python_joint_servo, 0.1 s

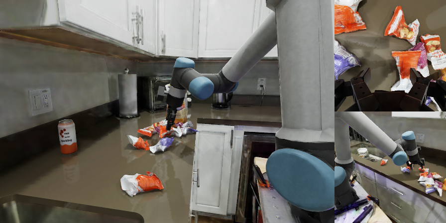R joints -219 -78 121 -155 -89 -62, 524 -241 88, 31 -22 -92, 34 -88 32, 70. Camera 237 513 321, 35 -91 -21, -93 -36 1
arm.servo_j([-3.817, -1.370, 2.115, -2.706, -1.549, -1.075])
arm.gripper.move(0.070)

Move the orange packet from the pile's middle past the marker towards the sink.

arm.servo_j([-3.909, -1.350, 2.118, -2.773, -1.540, -1.140])
arm.gripper.move(0.069)
